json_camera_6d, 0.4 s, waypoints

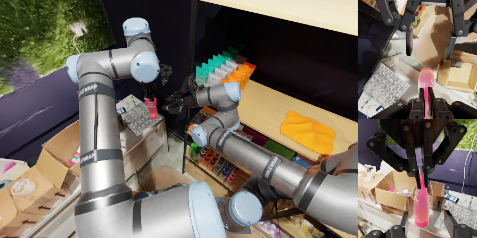R -61 -74 700, -87 9 48, 25 -76 60, 55. L -125 -96 691, -1 55 84, -14 83 -54, 9. Camera 1097, 0 -62 -78
{"right": {"position": [-0.061, -0.074, 0.700], "rotation": [-0.421, -0.644, -0.638, 0.253, -0.759, 0.600], "gripper": 0.055}, "left": {"position": [-0.125, -0.096, 0.691], "rotation": [0.990, 0.122, -0.072, -0.141, 0.829, -0.541], "gripper": 0.009}}

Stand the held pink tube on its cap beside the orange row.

{"right": {"position": [-0.131, -0.066, 0.730], "rotation": [-0.368, -0.644, -0.671, 0.253, -0.764, 0.594], "gripper": 0.055}, "left": {"position": [-0.125, -0.097, 0.690], "rotation": [0.990, 0.121, -0.070, -0.140, 0.832, -0.537], "gripper": 0.000}}
